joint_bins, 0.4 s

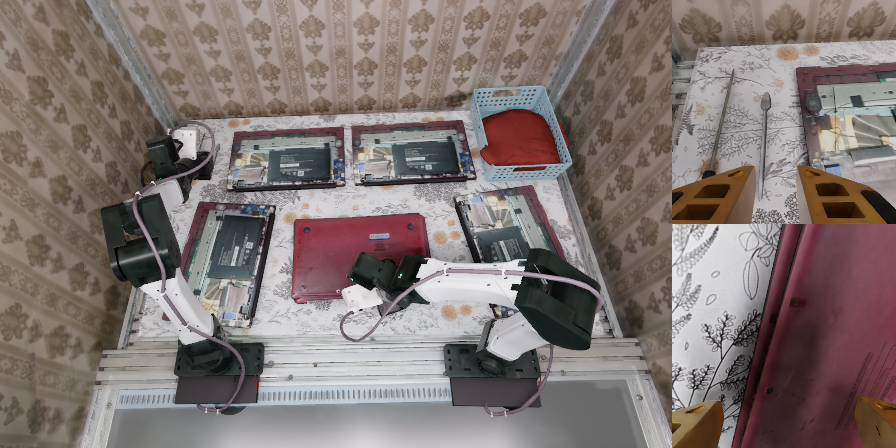R joints 66 83 43 -32 16 -48, 161 -68 53, 37 13 -92, 86 32 39, 64. L joints 15 107 64 8 16 10, 503 399 124, 83 -4 -55, -4 -100 1, 21. Camera -181 -14 976, 49 5 -87, 1 -100 -5

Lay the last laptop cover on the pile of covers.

131 102 141 92 131 131 178 128 127 128 127 128 127 57
